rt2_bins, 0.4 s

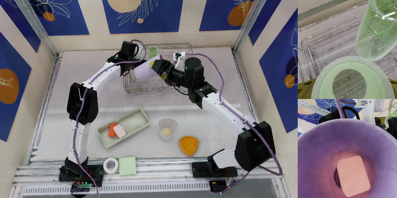R 364 -46 307, 58 79 -19, 21 -37 -90, 80. L 545 41 146, 66 -29 -70, -42 -91 -1, 66. Camera -169 -18 968, 50 0 -86, -2 -100 -2

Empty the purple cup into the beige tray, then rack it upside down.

0 128 128 129 128 128 128 148 127 128 124 128 129 128 183
